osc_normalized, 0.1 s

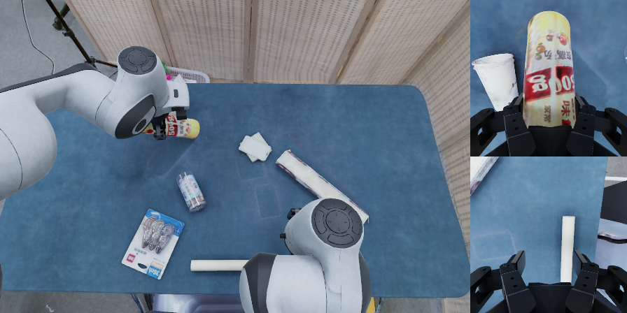R 316 -149 155, 0 0 -100, -100 -9 0, 60. L 629 232 127, 11 12 -99, -97 -20 -13, 54. Camera 242 -17 877, 37 3 -93, 8 -100 0

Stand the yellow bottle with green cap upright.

[0.000, 0.000, 0.000, 0.000, 0.000, 0.000, -0.42, 0.001, -0.002, 0.029, 0.105, 0.019, -0.049, 0.65]
